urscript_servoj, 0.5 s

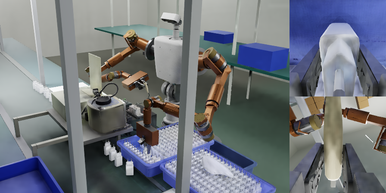R joints 142 -69 -141 -120 62 22 -157, 231 49 352, 0 100 0, -94 0 34, 13. L joints 40 61 -21 -110 -58 88 -84, 379 290 57, 1 0 -100, 0 -100 0, 23. Camera 1241 1540 933, -53 -78 -34, -83 56 0
servoj([2.4779, -1.2055, -2.4691, -2.0892, 1.0884, 0.3835, -2.7440]) # right
rq_move(215) # right
servoj([0.6997, 1.0605, -0.3726, -1.9243, -1.0161, 1.5362, -1.4652]) # left
rq_move(186) # left

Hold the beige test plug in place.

rq_move(234) # right
servoj([0.7232, 1.0752, -0.3886, -1.9119, -0.9957, 1.5441, -1.4473]) # left
rq_move(221) # left
